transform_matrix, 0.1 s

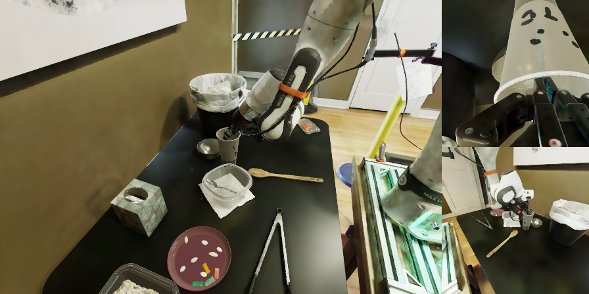R 617 -106 153, 55 -10 -83, 18 98 0, 7. Camera 344 561 650, 33 -73 -60, -92 -39 -4
matrix: -0.818 0.180 0.546 0.617 0.148 0.984 -0.103 -0.106 -0.556 -0.003 -0.831 0.153; gripper: 0.007

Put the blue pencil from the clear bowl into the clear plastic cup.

matrix: -0.812 0.171 0.558 0.619 0.144 0.985 -0.094 -0.105 -0.566 0.004 -0.825 0.155; gripper: 0.003
